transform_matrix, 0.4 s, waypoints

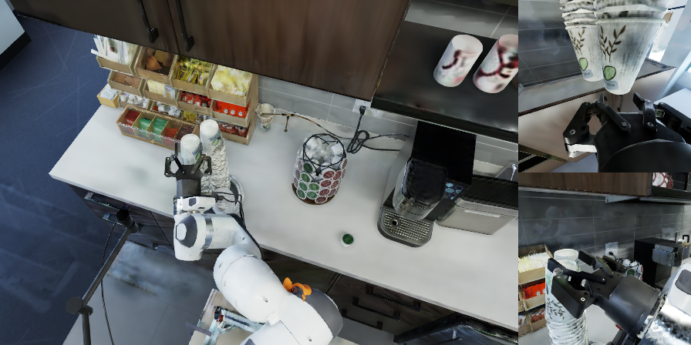R 398 446 443, 86 37 35, -42 91 5, 71. Camera -126 11 1337, 49 19 -85, 36 -93 0
matrix: 0.299 -0.418 0.858 0.398 0.192 0.907 0.375 0.446 -0.935 0.053 0.351 0.443; gripper: 0.071

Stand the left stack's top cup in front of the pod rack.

matrix: 0.295 -0.416 0.860 0.417 0.189 0.908 0.374 0.454 -0.936 0.053 0.347 0.408
